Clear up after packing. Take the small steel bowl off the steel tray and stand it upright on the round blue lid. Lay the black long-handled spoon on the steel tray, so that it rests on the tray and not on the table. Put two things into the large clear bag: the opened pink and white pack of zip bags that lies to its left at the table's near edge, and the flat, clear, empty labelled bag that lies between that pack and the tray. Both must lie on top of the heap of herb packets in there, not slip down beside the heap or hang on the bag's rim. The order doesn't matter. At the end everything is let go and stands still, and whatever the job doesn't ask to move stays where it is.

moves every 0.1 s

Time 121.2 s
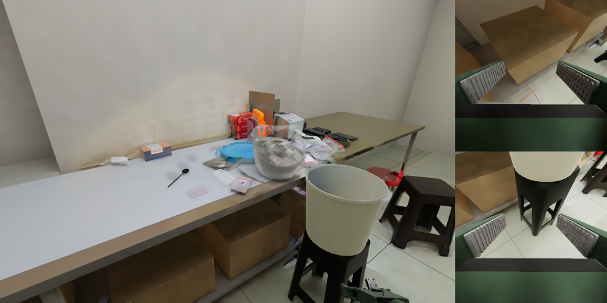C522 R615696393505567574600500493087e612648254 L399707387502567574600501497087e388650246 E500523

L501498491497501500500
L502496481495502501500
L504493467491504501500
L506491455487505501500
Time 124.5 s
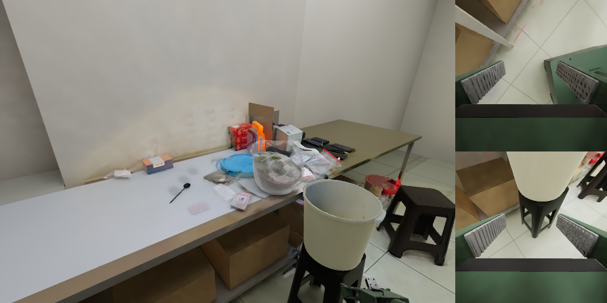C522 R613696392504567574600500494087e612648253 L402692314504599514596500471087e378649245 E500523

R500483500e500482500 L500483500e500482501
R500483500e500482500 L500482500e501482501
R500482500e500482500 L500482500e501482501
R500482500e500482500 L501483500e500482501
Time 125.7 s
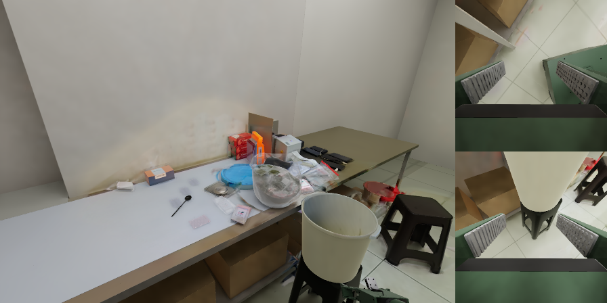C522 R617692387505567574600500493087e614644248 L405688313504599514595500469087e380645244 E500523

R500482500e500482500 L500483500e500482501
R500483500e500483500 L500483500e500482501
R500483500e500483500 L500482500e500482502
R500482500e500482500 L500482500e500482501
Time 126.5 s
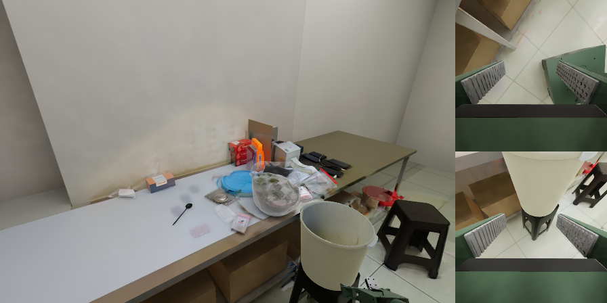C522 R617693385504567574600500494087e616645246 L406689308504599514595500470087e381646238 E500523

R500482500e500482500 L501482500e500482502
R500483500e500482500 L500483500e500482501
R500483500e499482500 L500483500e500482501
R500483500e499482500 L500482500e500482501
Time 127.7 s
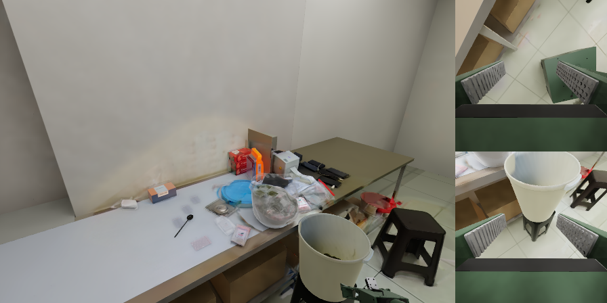C522 R614696389505567574600500493087e611647250 L402691314504599514595500470087e377648245 E500523

R500482500e500482500 L500482500e500482502
R500483500e500482500 L500483500e500482501
R500483500e500482500 L500483500e500482501
R500489500e500489500 L500489500e501489501
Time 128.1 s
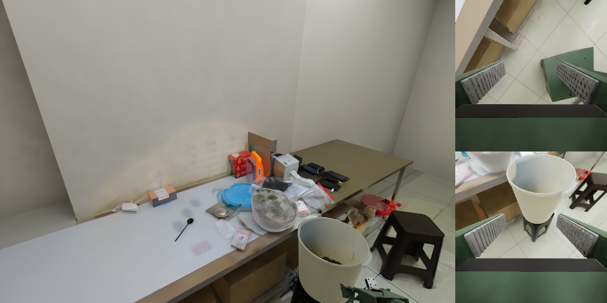C522 R613690390504567574600500494087e613641251 L403686313504599514596500471087e378642243 E500523

R500496500e500496500 L500496500e501496501
Re500499500 Le500499501
Re500499500 Le500499501
Re500499500 Le500499501
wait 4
E630627
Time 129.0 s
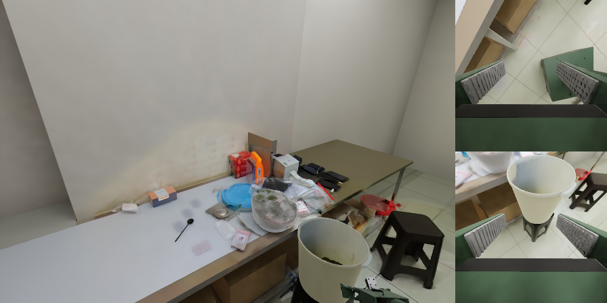C522 R613690390504567574600500494087e613642251 L403686313504599514596500471087e378642243 E503526

E630627
E584581
E522521
hold
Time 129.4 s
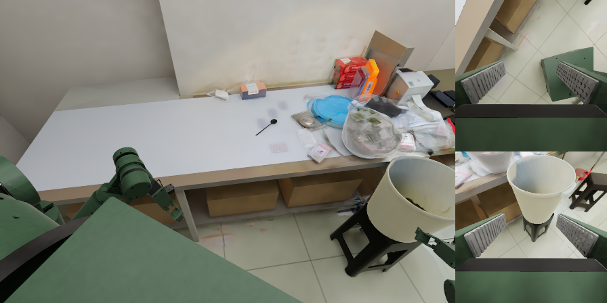C547 R669691323536567565587500451087e608642198 L445686345510599511573500432087e393643293 E526548

hold
B505500498
B510501495
B515501493
B518501492
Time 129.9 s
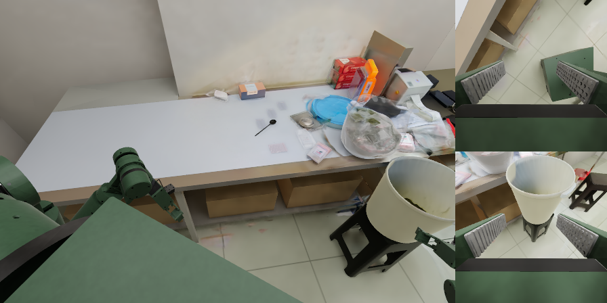C547 R669691323536567565587500451087e608642198 L446686345510599511573500432087e394643294 E526548

B519501490
B519502490
B519502490
B519502490
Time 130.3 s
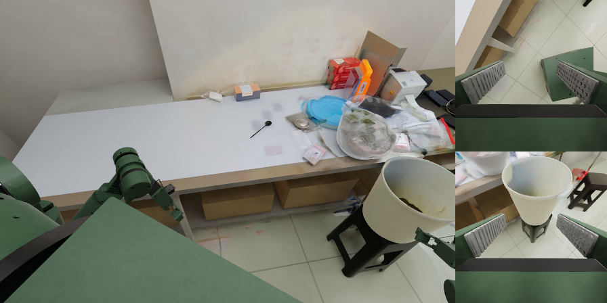C546 R670688321536567564587500451087e608639197 L446683345510599510573500432087e394640293 E526548

B519502490
B519502490
B519502490
B519502490
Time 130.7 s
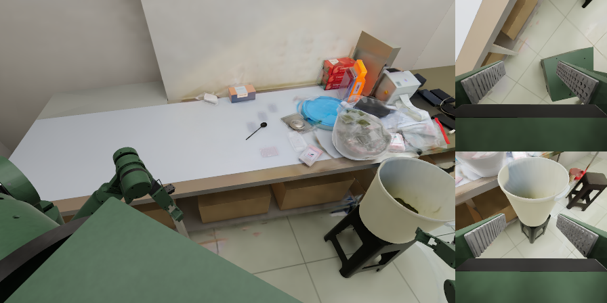C547 R663690325536567565587500451087e602641201 L440686348510599511573500432087e388642296 E526548

B520502490
B520502490
B520502490
B519502490
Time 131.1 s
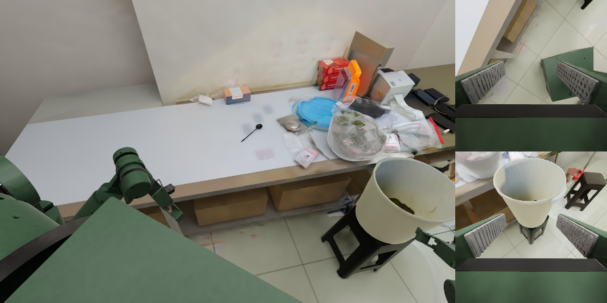C547 R666690322536567564587500451087e604642197 L442686345510599510573500432087e390643293 E526548

B519502490
B519502490
B519502490
B519502490
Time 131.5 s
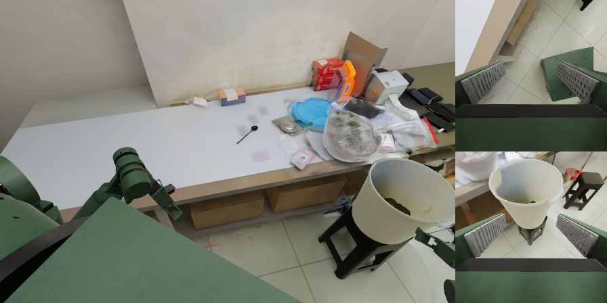C547 R667685318537567564586500450087e603637195 L443681344510599510572500431087e390638293 E526548

B519502490
B519502490
B519502490
B519501490
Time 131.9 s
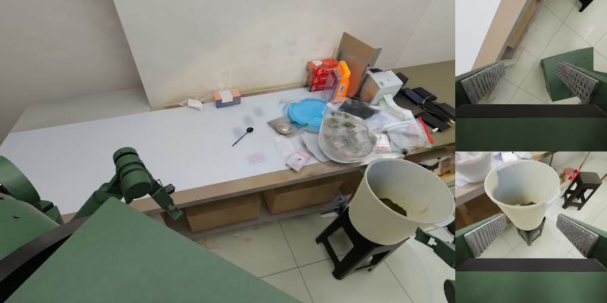C547 R671689320537567564587500450087e608640197 L448684346510599510572500431087e395641295 E526548

B519501490
B519501490
B519501490
B519501490
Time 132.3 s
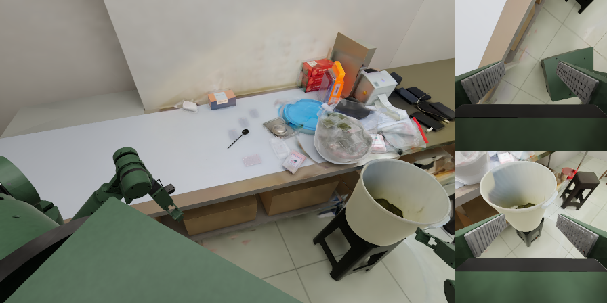C548 R667692323536567564587500451087e605643198 L444687346510599510573500432087e391644294 E526548

B519501491
B519501490
B519500490
B519500490
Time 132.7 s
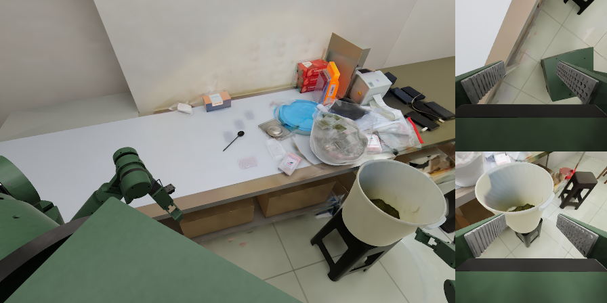C547 R667689325536567564587500450087e605641200 L444685349510599510573500431087e391642298 E526548

B519500490
B519501490
B519501490
B519501490
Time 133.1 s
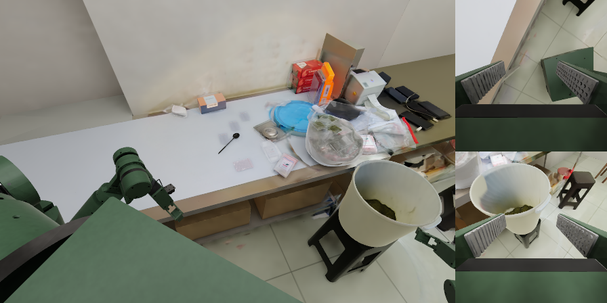C548 R669689323535567565588500452087e609641198 L446685343510599511574500433087e394642291 E526548

B520501490
B520500490
B520500490
B519500490
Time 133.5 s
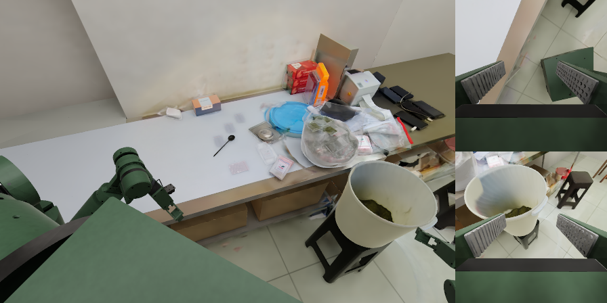C547 R669688323536567564587500451087e607639199 L446683347510599510573500432087e393640295 E526548

B519501490
B519501490
B519501490
B519501490
